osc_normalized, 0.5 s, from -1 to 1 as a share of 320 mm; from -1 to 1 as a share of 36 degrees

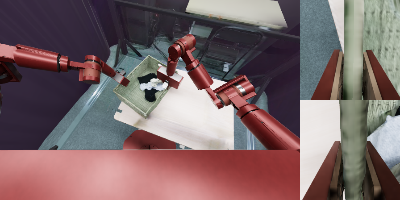R 452 -118 132, 6 -6 -100, 59 81 -1, 9. L 491 169 133, 31 -22 -93, -59 -81 -1, 10. Base. Head 0 64. Camera 80 -2 701, 43 0 -90, 0 -100 0

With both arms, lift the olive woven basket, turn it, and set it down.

[0.064, -0.008, -0.023, 0.001, 0.009, 0.190, 1.00, -0.042, 0.000, -0.020, 0.000, -0.001, 0.187, 1.00, 0.000, 0.000, 0.000, 0.000, 0.000]
